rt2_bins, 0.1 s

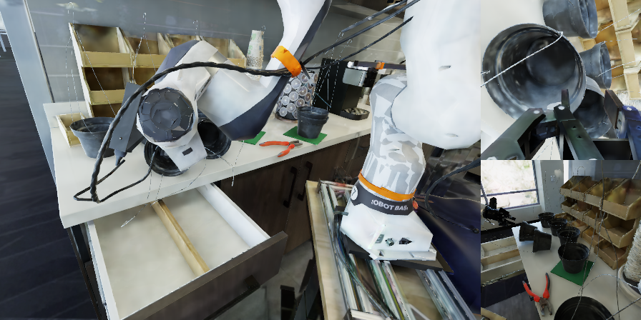R 536 -46 158, 36 -84 -41, -12 -48 87, 41. Camera 282 511 396, 11 -88 -47, -98 -17 9

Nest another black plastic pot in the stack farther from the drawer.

0 128 128 128 128 128 128 139
